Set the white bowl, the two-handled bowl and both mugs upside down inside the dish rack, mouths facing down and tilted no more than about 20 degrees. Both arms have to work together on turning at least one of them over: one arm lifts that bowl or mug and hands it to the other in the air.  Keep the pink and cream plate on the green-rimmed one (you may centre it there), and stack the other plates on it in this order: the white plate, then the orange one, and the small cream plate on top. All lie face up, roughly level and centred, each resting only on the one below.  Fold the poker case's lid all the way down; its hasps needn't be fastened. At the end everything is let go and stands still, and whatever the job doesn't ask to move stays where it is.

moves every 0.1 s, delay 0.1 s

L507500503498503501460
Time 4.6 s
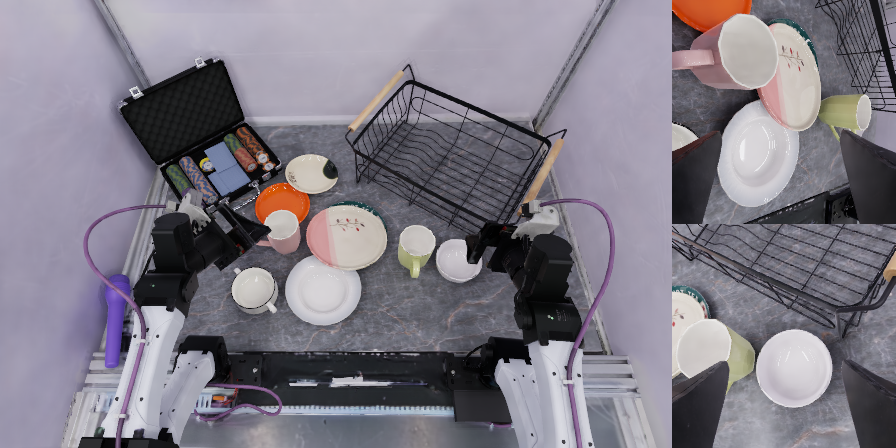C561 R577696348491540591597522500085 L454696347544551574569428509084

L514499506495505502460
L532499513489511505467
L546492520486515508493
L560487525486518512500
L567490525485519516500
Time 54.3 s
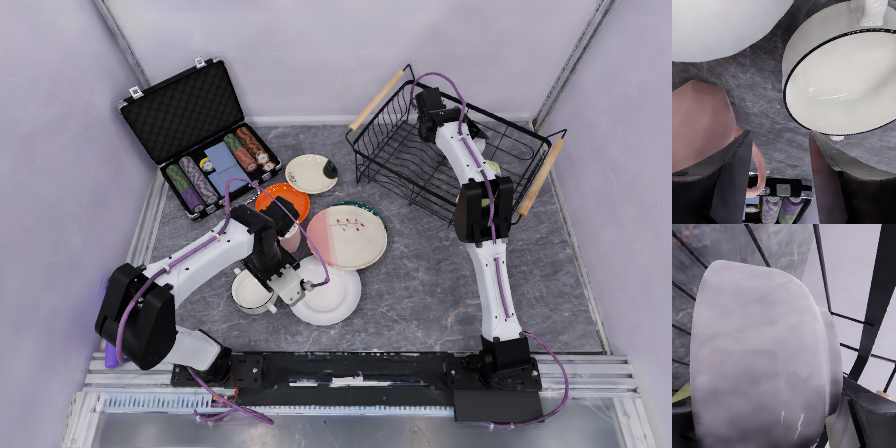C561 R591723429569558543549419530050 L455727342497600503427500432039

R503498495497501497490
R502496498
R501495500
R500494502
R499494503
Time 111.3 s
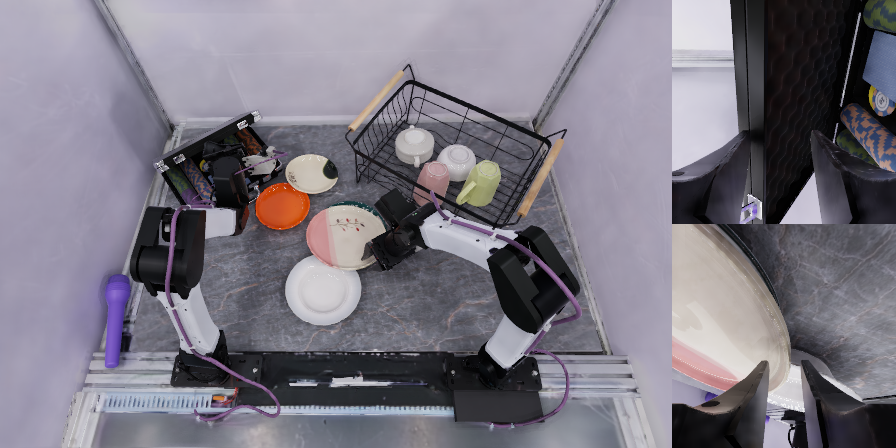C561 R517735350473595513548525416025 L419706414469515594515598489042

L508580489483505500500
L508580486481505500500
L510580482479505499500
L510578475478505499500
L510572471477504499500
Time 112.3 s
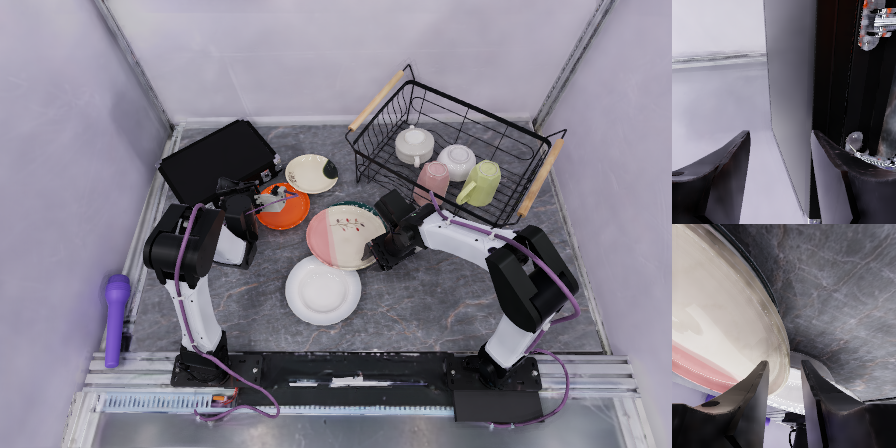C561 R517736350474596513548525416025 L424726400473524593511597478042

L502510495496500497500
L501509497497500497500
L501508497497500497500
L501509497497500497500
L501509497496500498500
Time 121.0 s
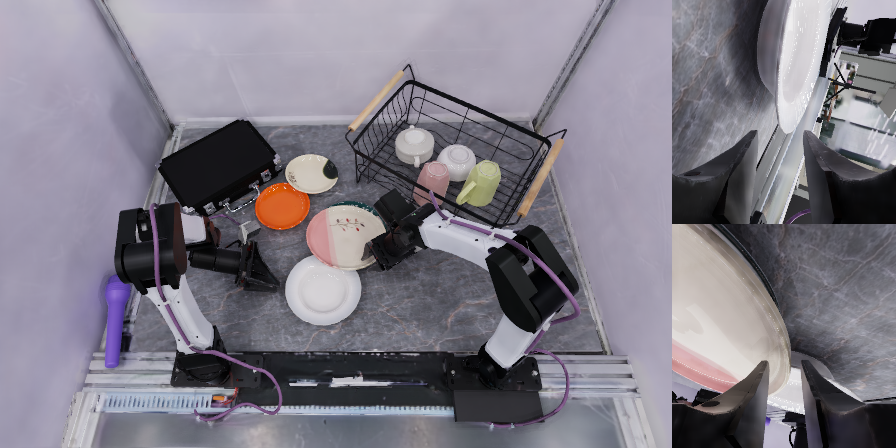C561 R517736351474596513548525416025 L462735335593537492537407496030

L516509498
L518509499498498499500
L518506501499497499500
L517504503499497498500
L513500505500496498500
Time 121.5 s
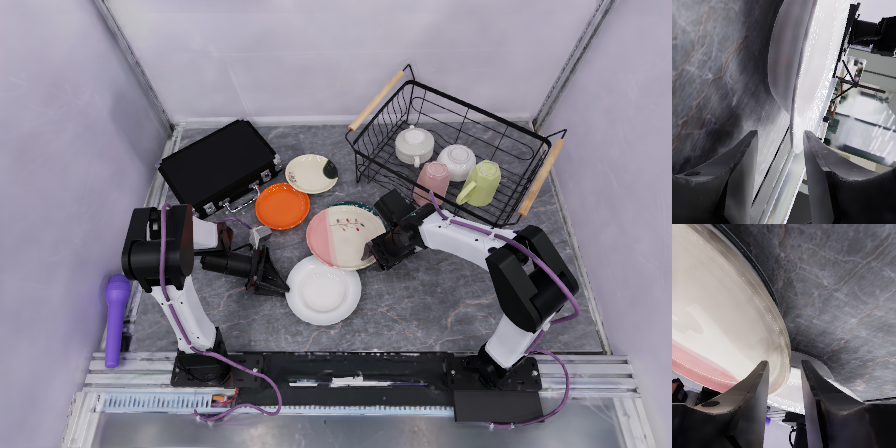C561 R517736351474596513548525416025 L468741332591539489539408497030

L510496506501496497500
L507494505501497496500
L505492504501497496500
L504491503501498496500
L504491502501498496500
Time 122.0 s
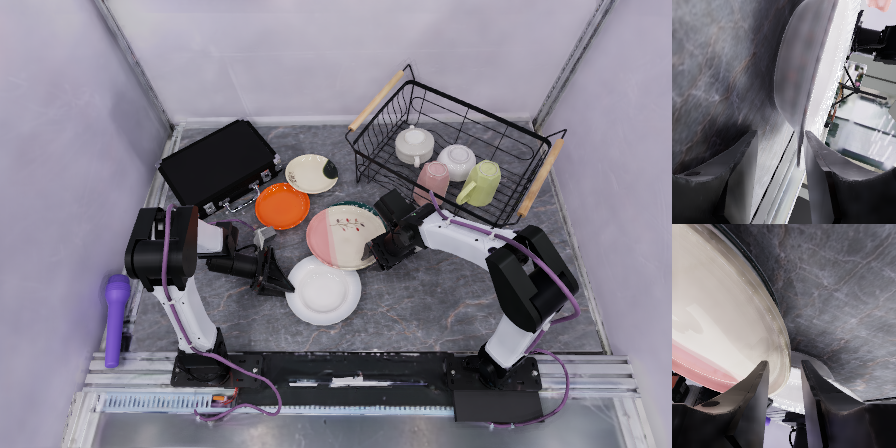C561 R517736351474596513548525416025 L469742334591540491540408498030

L504491501501498496500
L503491500501499497500
L502493500
L501496500
hold
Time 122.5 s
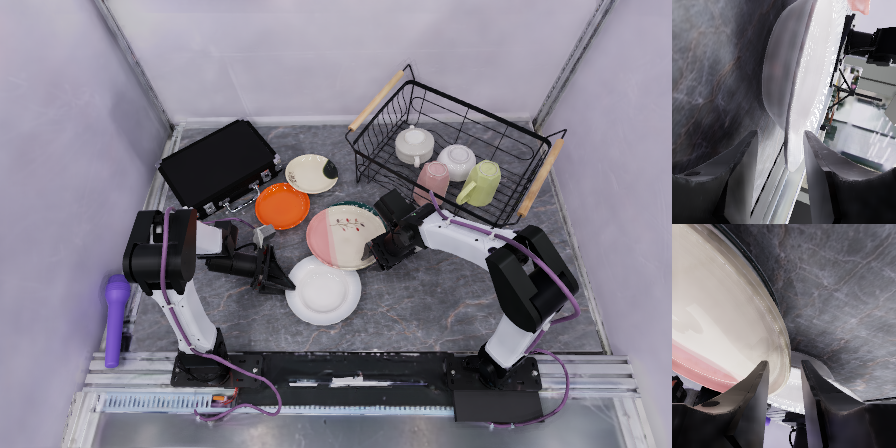C561 R517736351474596513548525416025 L470740334592538493537407497030

hold
hold
R500500500500500500476 L500501499499500500469
R500500500500500500476 L500501499499500500469
R500500500500500500485 L500501499499500500481
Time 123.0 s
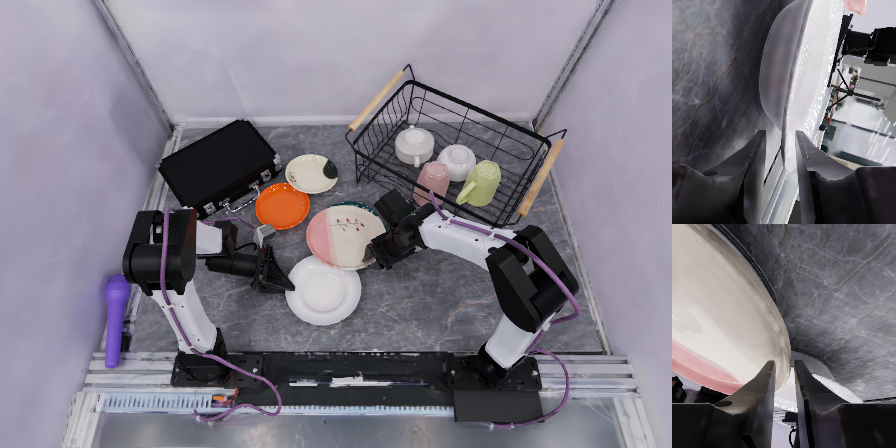C561 R517736351474596513548525416006 L470739334593537493536407498005

R500500500501500500495
R500500500501500500495
R500501500501500500495
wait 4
R500500500500500500495
R501499500
R501497501497500501495
R501494501496500502495
R501493502495500503495 L499501499
R501492501494499503495 L499501498
R500492501494499503495 L497501492
R499493501495499503495 L494500487
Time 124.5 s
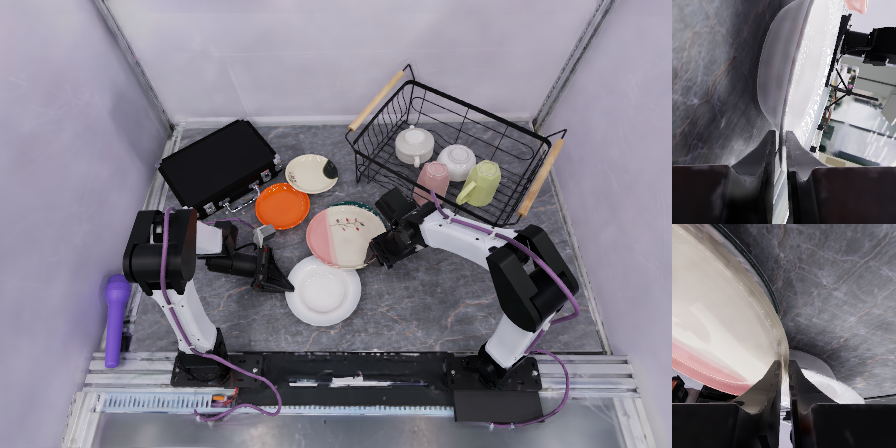C561 R517735351473596511547523415006 L470739334593536493536407498005

R498494500496499502495 L491500479
R497494500496499503495 L488499473
R497493500496499503495 L486498472
R497494500496499503495 L485497472502500502496
R497496499498499502495 L488493477502501502496
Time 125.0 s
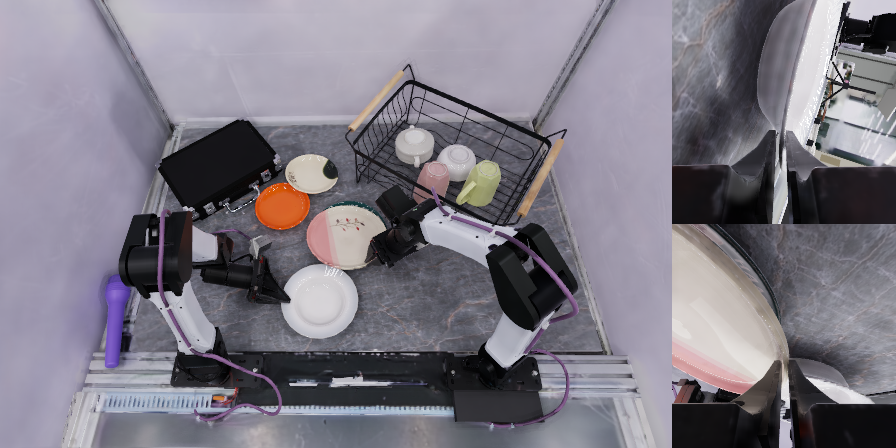C561 R518735351474596510548522415006 L467739325593535492535406500005

R497498499501499501496 L490490481
R496503498506499499495 L493484488
R496506497511499497495 L496480492
R498509498515500494496 L498479495
R498510498518500493495 L500479497498498498496
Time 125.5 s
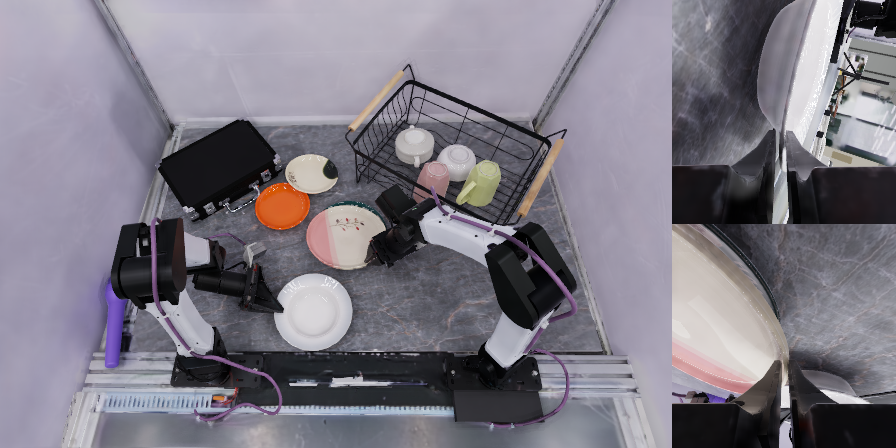C561 R517736351475596513549524416006 L465737320592539491539408494005

R500506503516500494495 L500482499497497497496
R503505507514500495495 L500485500497497497496
R506503512511501497495 L500486502498496497496
R508502515510501497495 L500487503499496498496
R509502516510501497495 L500488504499496498496
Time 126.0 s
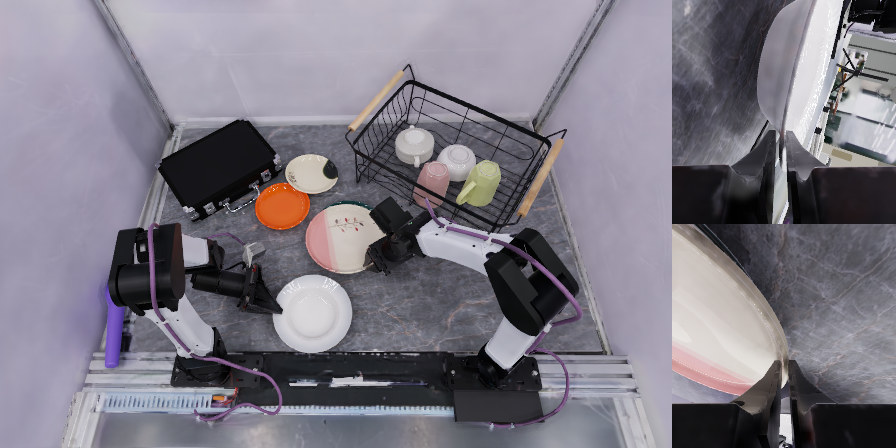C561 R517738350478595520551529419006 L465736319592539490539408495005

R509503515510500496495 L500488503498496497496
R508503515510501497495 L501489502498496497496
R507503514510502497495 L501490502498497497496
R506503513509502497495 L502491503499498497496
R506502512508502497495 L502493502498498497496
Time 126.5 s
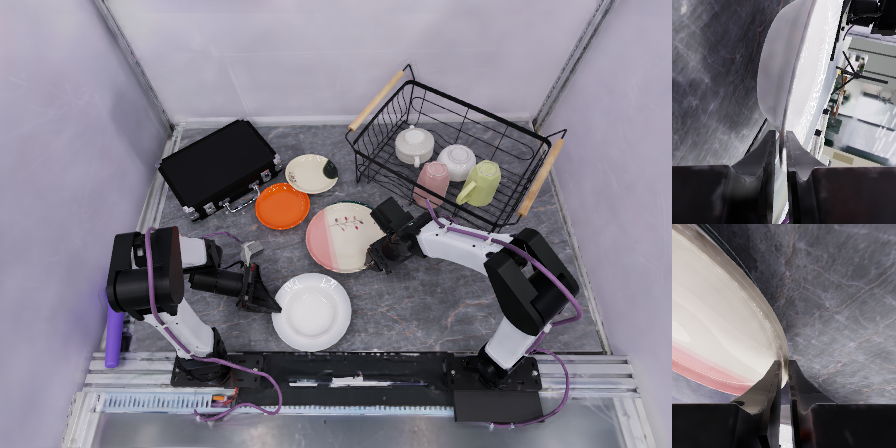C561 R517739352479595523553531421006 L464734319592539491539408496005

R506502511508502497495 L502495503499498497496
R506502511508503497495 L502496504500498498496
R506502510507503497495 L502497504
R506501509507503497495 L501498504
R505500507505502498495 L500499503
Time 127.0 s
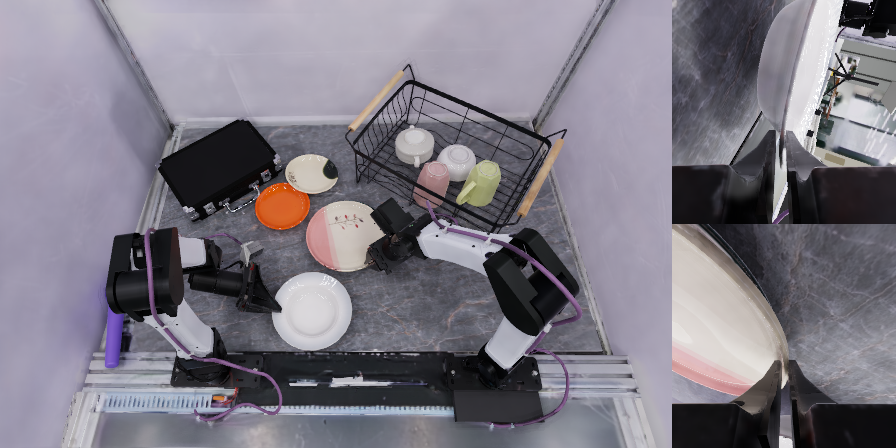C561 R518739353479594527552534422006 L465733319592537492537407499005

R505499505504502498495 L500500502
R503498502 L500501502
R503498500 L500501502
R501498499 L500501502
R500499497 L500501502
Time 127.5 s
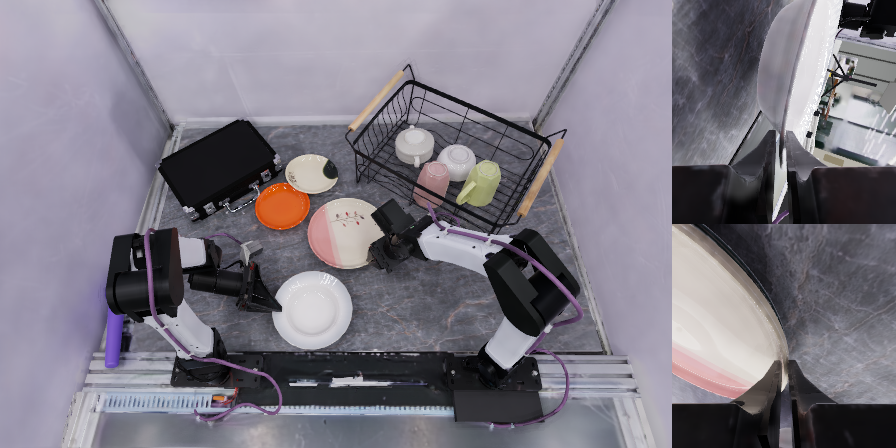C561 R519740355482593531552536422006 L465733320593537492537407499005

R499499497
R499499497
R499499497
R498499497
R499499497
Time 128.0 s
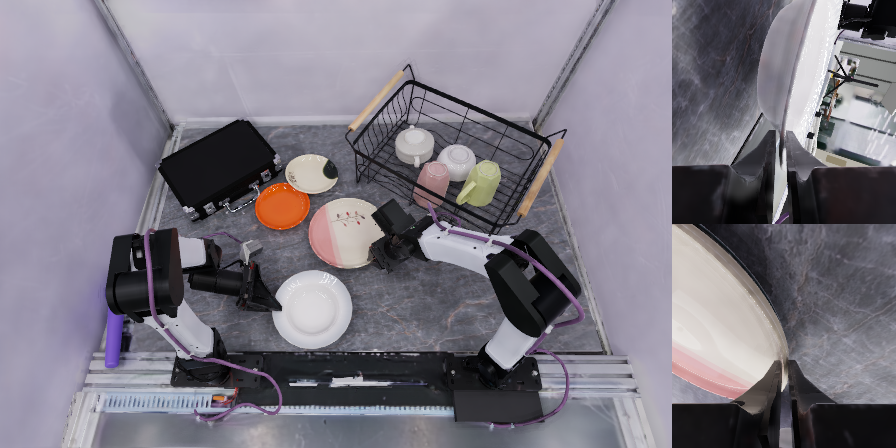C561 R520739355483593532552536422006 L465733320593537493537407498005

R499500498
R499500498
R499500498
R498500497
R499500498
R498500498
hold
R499500498
R499500498499499500517 L500495500
R500500499499499500517 L500489500
R500500499499499500515 L500477508501496498496
R500499501 L501468514500493497496
R501493499 L505463532499489496496
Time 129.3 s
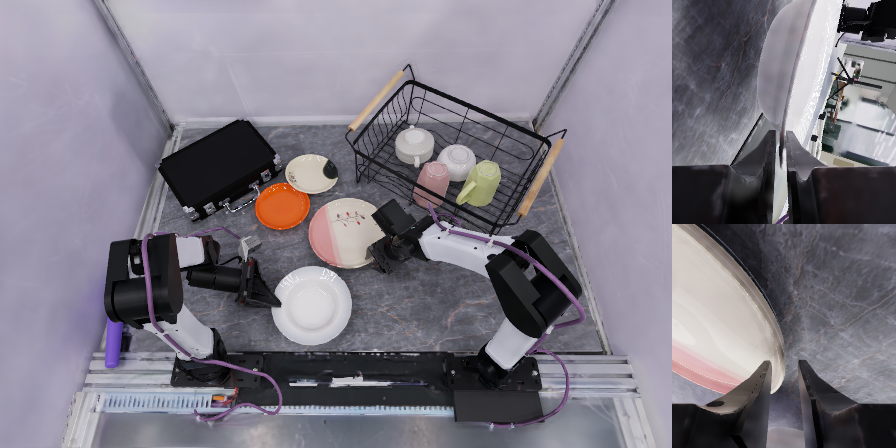C561 R519739354481594530552535422021 L465729323592538496538408493005

R503487497 L509462549499487495496
R508478486501494498500 L516469566498489497496
R513471477501489496500 L522476578499492500496
R521473460501479493500 L532484583498494501496
R527479446500470489500 L538492585496494501496
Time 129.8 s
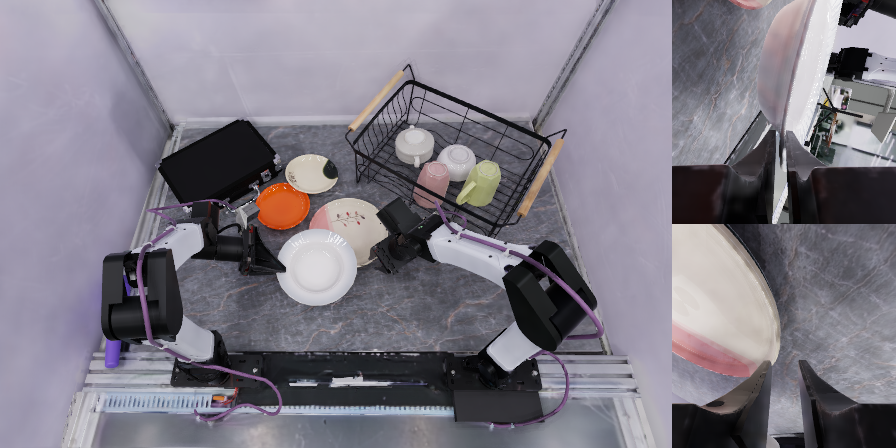C561 R522730350480593531556537426021 L470717344593537505538407497005

R534489435499463486500 L540503578495492500496
R541499428497459483500 L540509573496491500496
R544506431496460483500 L531517558498490499496
R544507436496461483500 L524520548500490498496
R536509450497468486500 L513518535504492499496
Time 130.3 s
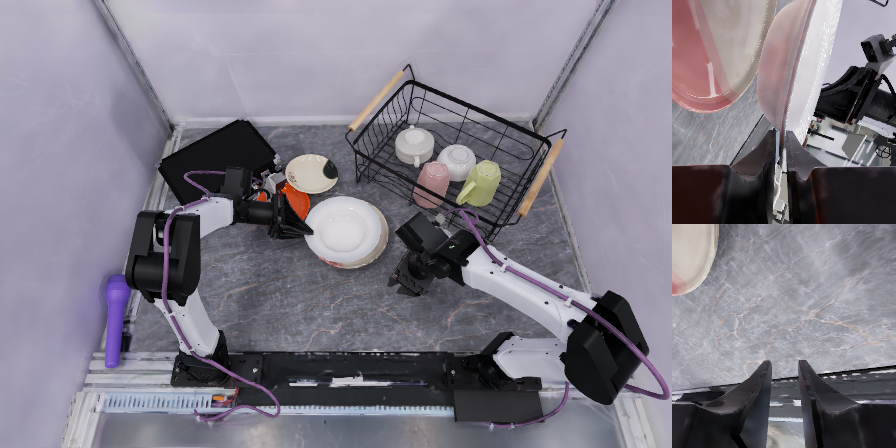C561 R533722328478594525585531458021 L484720364594535504534407512005

R529510463497475488500 L507515527506494500496
R519511477496484491500 L504510519508495502496
R512512486496490493500 L503508515508497502496
R508511491497494495500 L502508512508497503496
R505511494497496496500 L502509511507498503496
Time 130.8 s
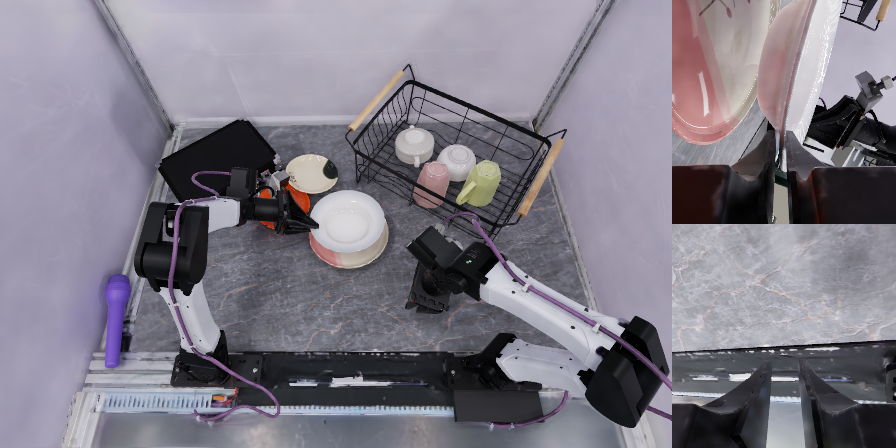C561 R539722319481596520594524475021 L485721368594533507532406514005

R505510495498497496500 L502509510507498503496
R504509496498497496500 L502509510507498503496
R503508497498498497500 L502508509507498503496
R502506498498499497500 L501506508506498502496
R502504499 L500503505505499501496
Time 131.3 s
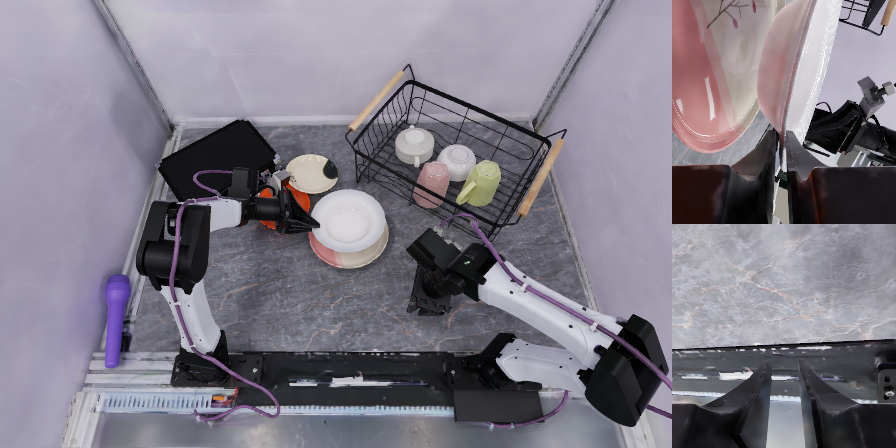C561 R539724318483597518595521477021 L486723370593535510534407510005

R501502500 L500502502
L499502499
L499502498
L500501498
L500501498
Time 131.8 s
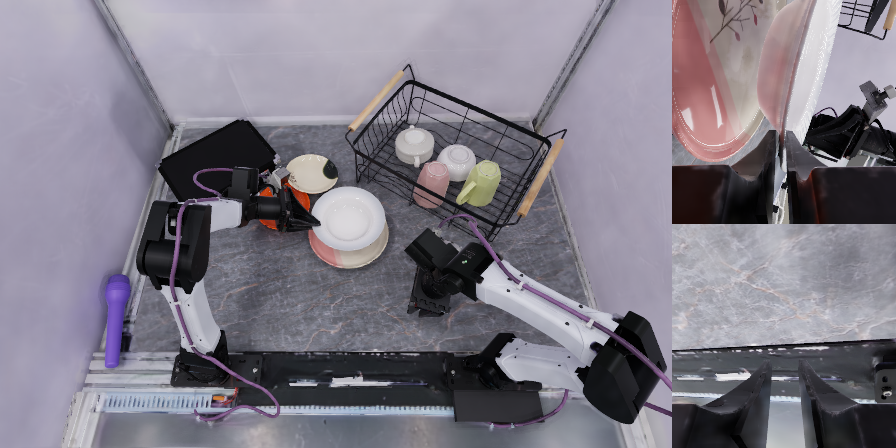C561 R540725318483597517595521477021 L486724371593535512535406508005

hold
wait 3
L500503500
L500506500
L500512500
L501517500
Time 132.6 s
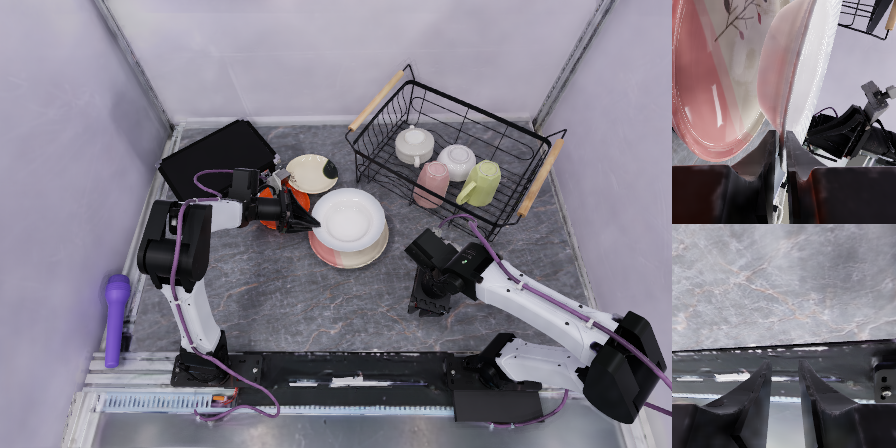C561 R540725318484597517595520477021 L486725370593535511535407509005

L501517500
L501514501
L501507502
L501503503503500499496
L501500502
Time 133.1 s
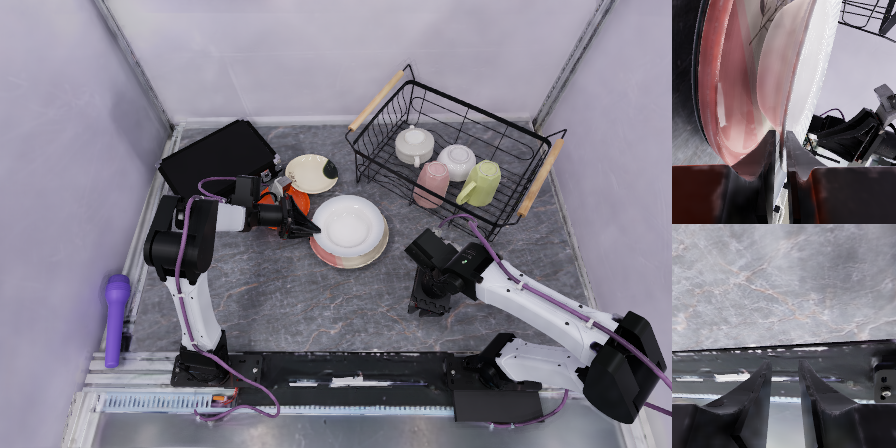C561 R540725318484597517595520477021 L485731370593536511535407510005

hold
hold
hold
hold
hold
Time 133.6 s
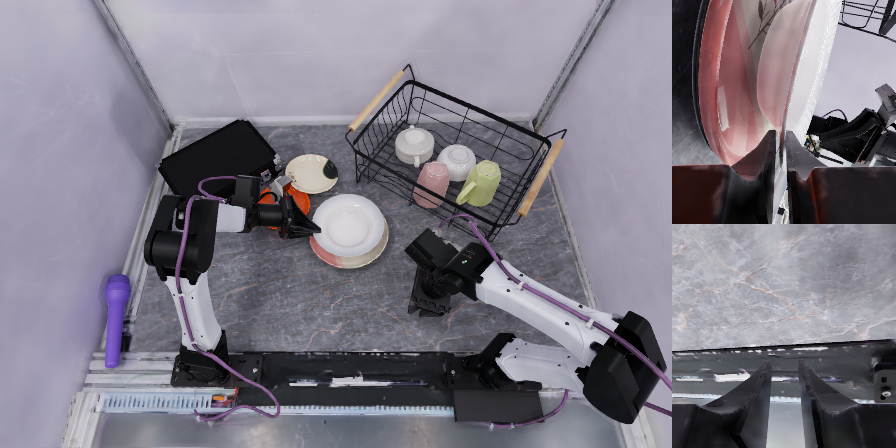C561 R540725318484597517595520477021 L486731370593535512535406508005

hold
hold
L500500499499500499526
L501500499499500499526
L500500499499500500522
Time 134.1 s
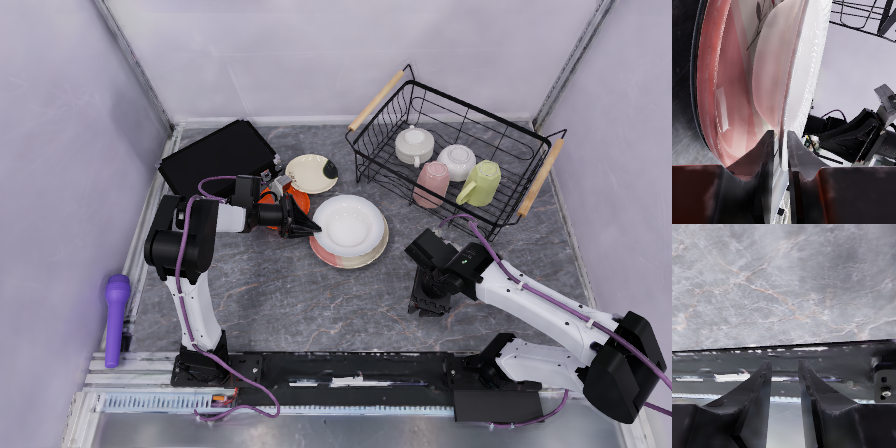C561 R540725318484597517595520477021 L486730371593534512533406507028

L500502499
L499504499
L499504499
L499504499
L499504500
L499504500
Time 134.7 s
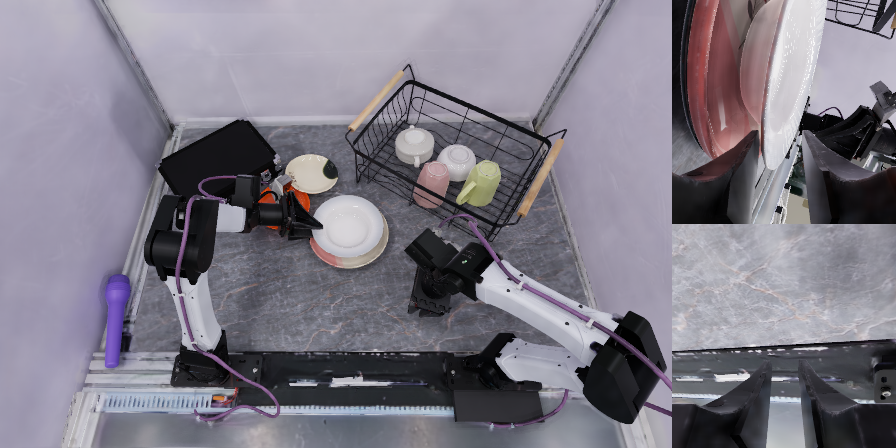C561 R540725318484597517595520477021 L486730370594533511532406508029

L495502500
L492500500
L483495499
L475490499
L472477500503499500500
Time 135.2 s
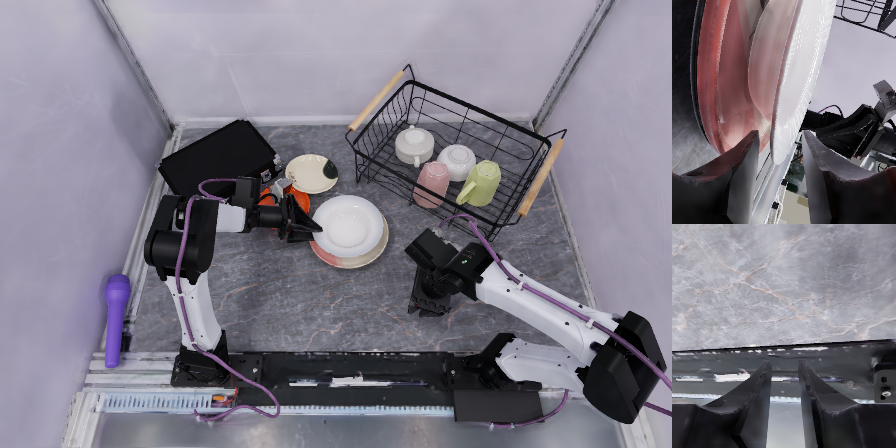C561 R540725318484597517595520477021 L484732368593536509535407512029

L473463501505500499500
L480455501505498501500
L485453503505495503500
L481469504501486507500
L475487506498477513500
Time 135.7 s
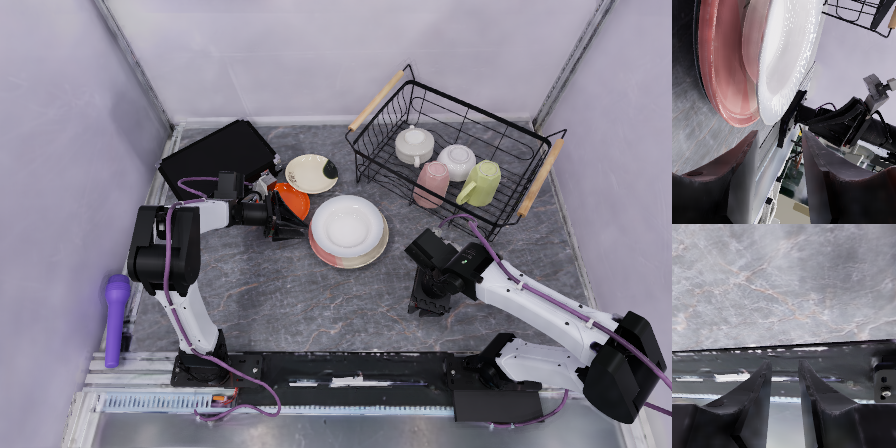C561 R540725318484597517595520477021 L477722367591539514537408513029

L467506505493468515500
L462517506492462517500
L458517512494458515500
L454514517498456514500
L451509519501454512500
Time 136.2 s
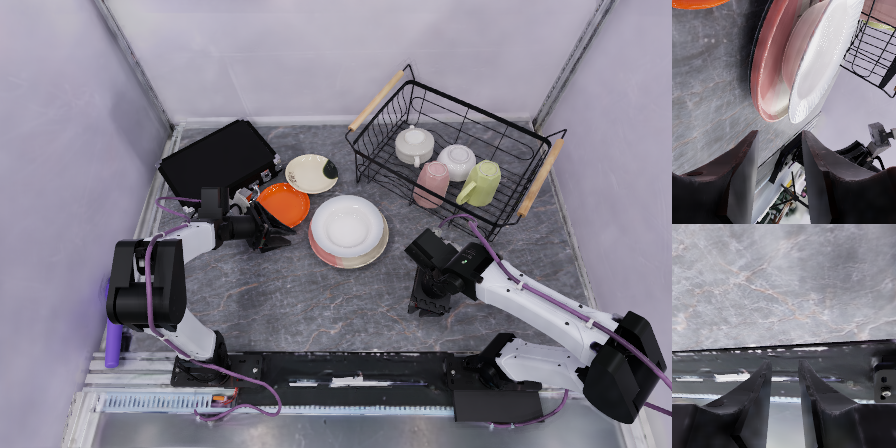C561 R540725318484597517595520477021 L467727363575556536544418537029

L448506520503453510500
L450506520505456508500
L453507521506458506500
L463511523507468504500
L472513524507476503500
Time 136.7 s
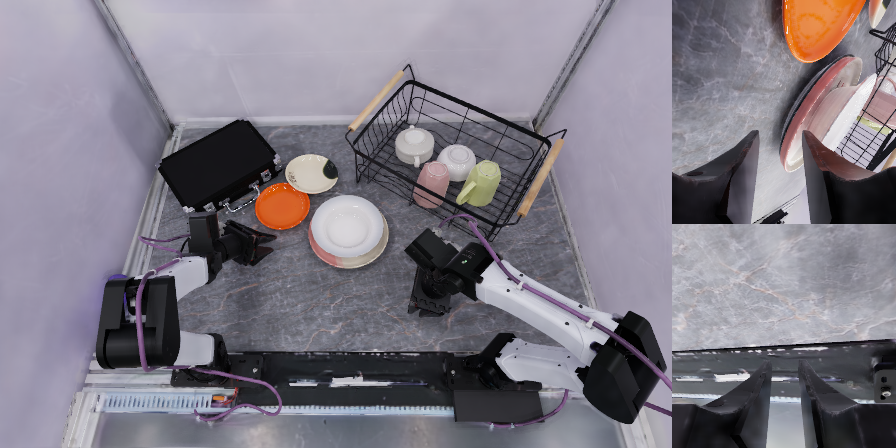C561 R540725318484597517595520477021 L454734362544566561531425559029

L480507525508484502500
L485505523508489502500
L489497519509492501500
L491493516508494501500
L492491513507496501500
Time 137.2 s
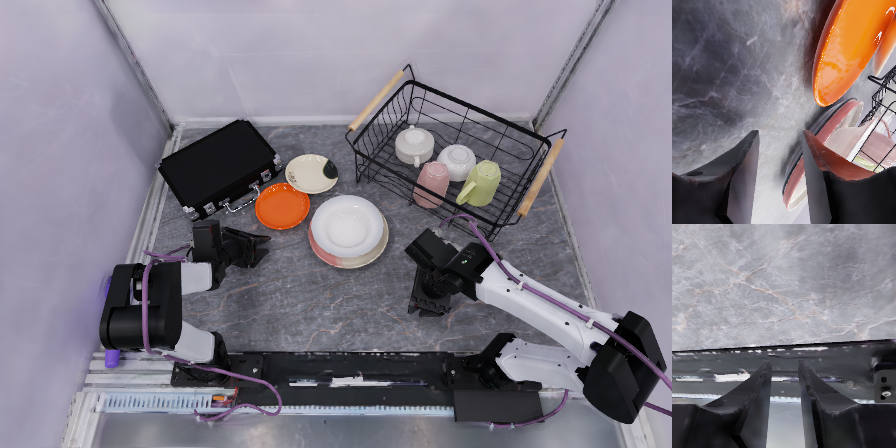C561 R540725318484597517595520477021 L450740366534566567524425562029

L493491512506496501500
L493492511506497501500
L493493511505496501500
L493494509505497501500
L494496506503497501500
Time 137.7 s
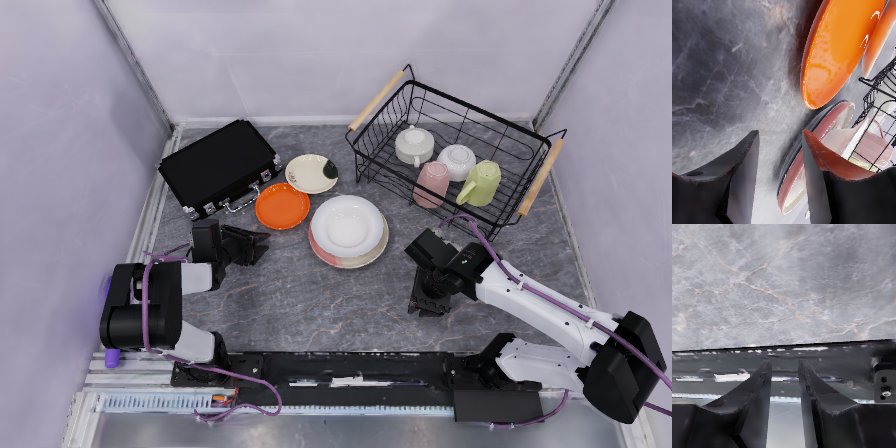C561 R540725318484597517595520477021 L449739368533563570523423559029

L496498504
hold
hold
hold
hold
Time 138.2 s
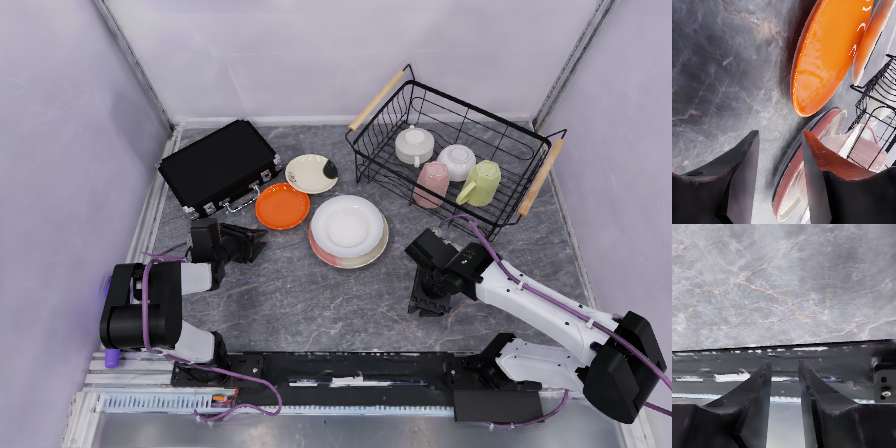C561 R540725318484597517595520477021 L448738369531562572523422558029

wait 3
L501501500
L502502502
L503503506
L505503511
L506501517
L508497524504501500500
L509493529506501500500
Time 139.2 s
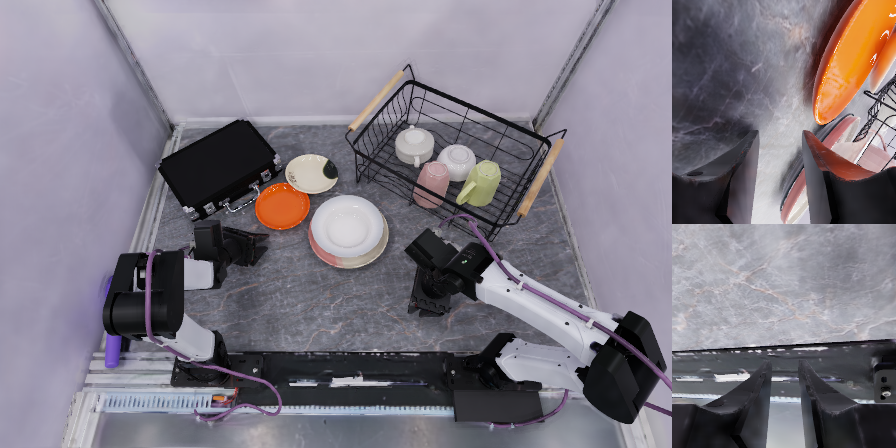C561 R540725318484597517595520477021 L449744369531566568522425563029

L509491532506501500500
L509493529505501500500
L509495527504501500500
L508496524504500501500
L508498522503500501500
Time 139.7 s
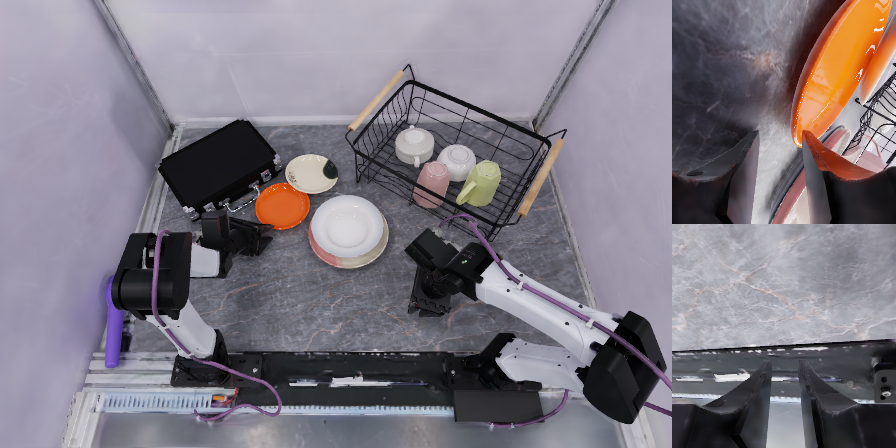C561 R540725318484597517595520477021 L451744377532563571521423560029

L506499517
L505499514
L503499509
L503499506
L503499505
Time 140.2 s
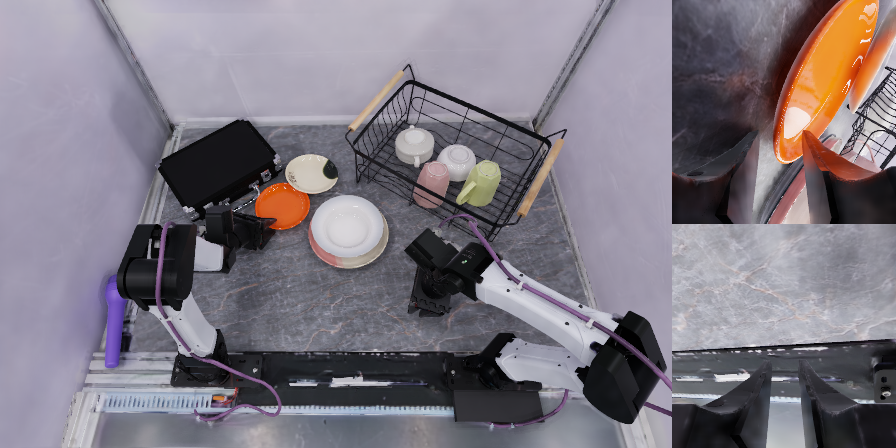C561 R540725318484597517595520477021 L452743381531562572521422559029

L503499505
L503499505
L503499504
L502500502
hold
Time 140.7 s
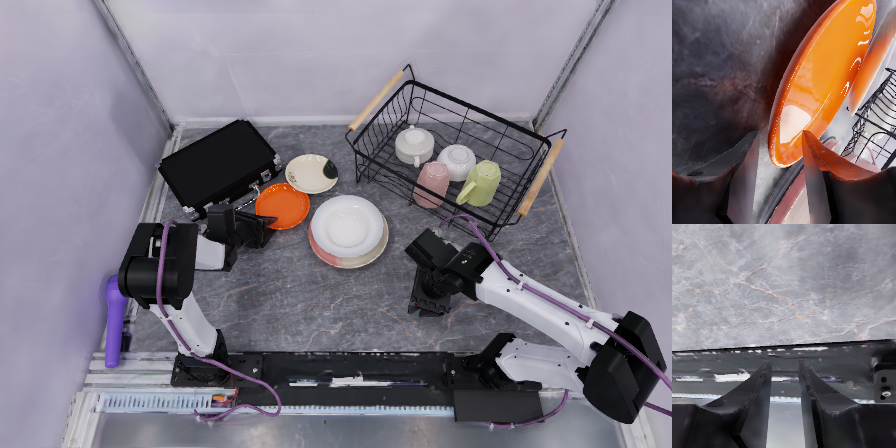C561 R540725318484597517595520477021 L452743382531562572522422559029

hold
hold
L500500500500501500471
L500500500500501500471
L500499500500501500482
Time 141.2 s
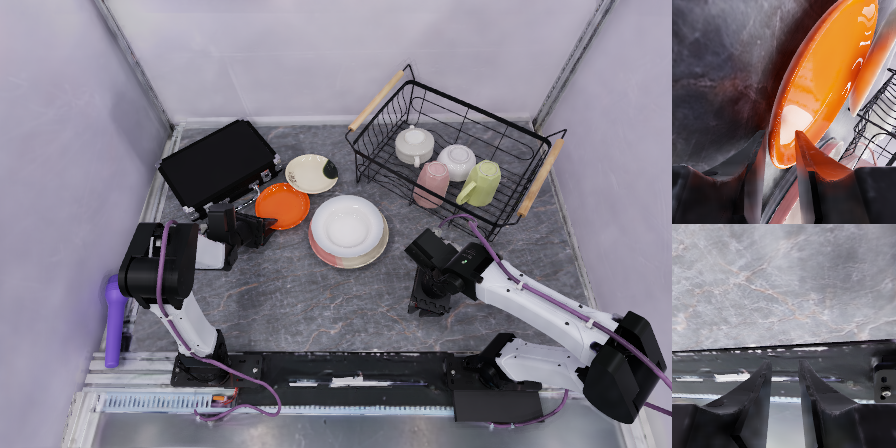C561 R540725318484597517595520477021 L452744382530563571522423559005

L500498500501501500495
L499499499501500500495
L499500498501500500495
L498500497
L498501496
L496501493
L495501490
L493501483
L491500476
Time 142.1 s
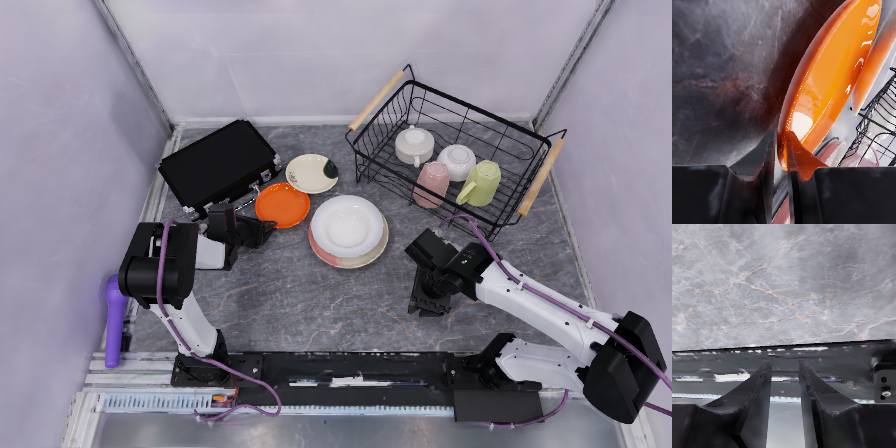C561 R540725318484597517595520477021 L452744381530563572523422558005

L490490473
L491481475
L494465481
L497450488
L505445490501504497495
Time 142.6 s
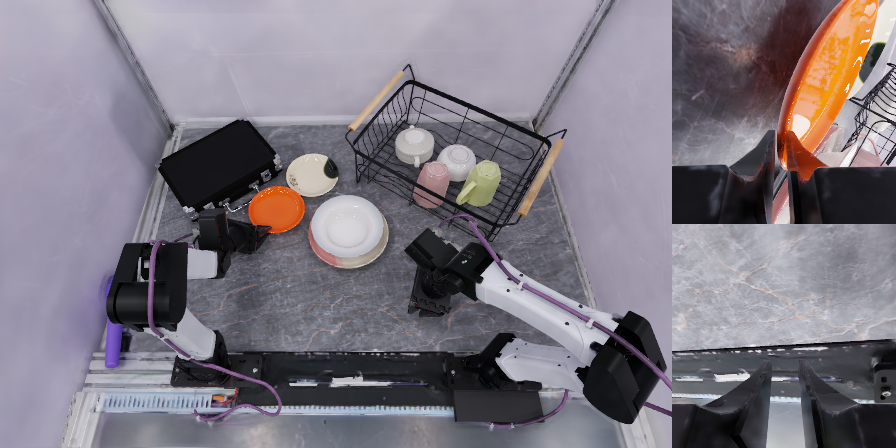C561 R540725318484597517595520477021 L450736375529563572524422558005

L512442494501507497495
L530445491502515497495
L545450485503522498495
L564461475502531500495
L574469471502536501495
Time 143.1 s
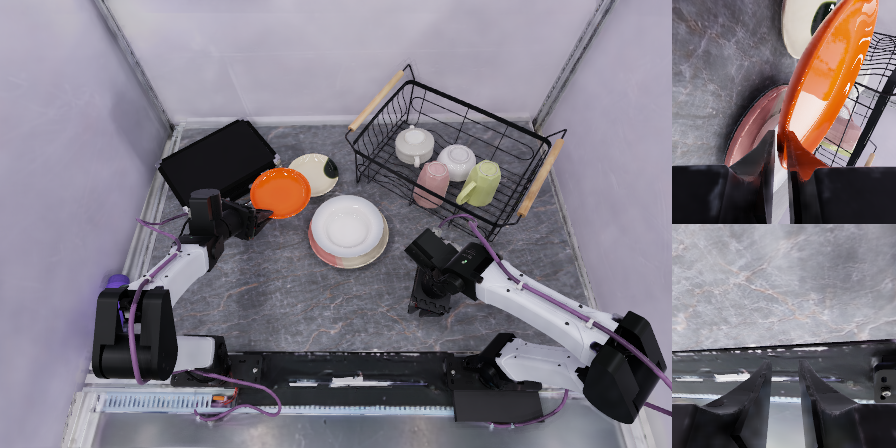C561 R540725318484597517595520477021 L460716373542559569533419549005

L575484471499536501495
L573497474496534500495
L556514480494527500495
L542522485493520499495
L522517491497512498495
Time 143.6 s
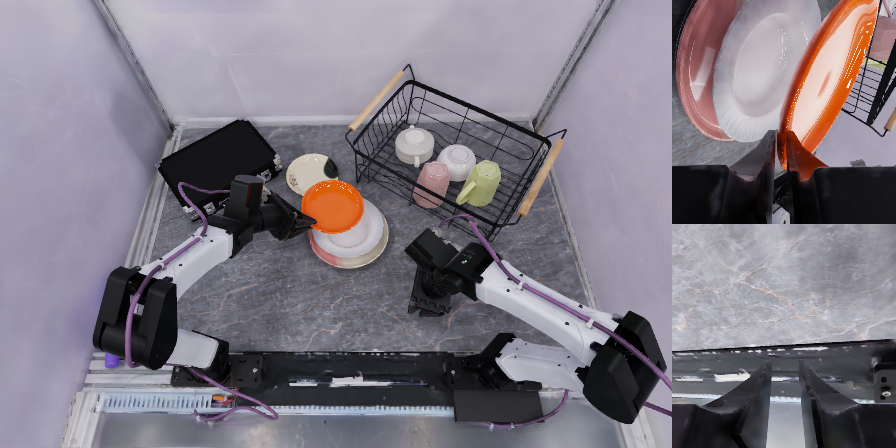C561 R540725318484597517595520477021 L485717365563565544552424538005

L513507497500507497495
L508495501503504495495
L507491503505503495495
L507490502504503495495
L506491502504502496495
